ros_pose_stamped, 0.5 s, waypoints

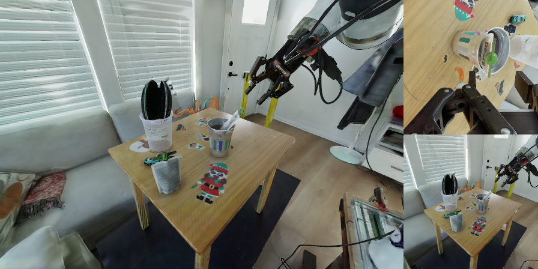R 525 17 217, 46 36 -81, 67 45 58, 52. Camera 386 510 377, 48 -70 -53, -82 -57 1
pose: {position: {x: 0.5248, y: 0.0173, z: 0.2172}, orientation: {x: 0.441, y: 0.843, z: 0.281, w: 0.126}}
gripper: {position: 0.0520}

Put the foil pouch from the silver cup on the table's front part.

pose: {position: {x: 0.5528, y: 0.0492, z: 0.1664}, orientation: {x: 0.503, y: 0.808, z: 0.270, w: 0.146}}
gripper: {position: 0.0524}
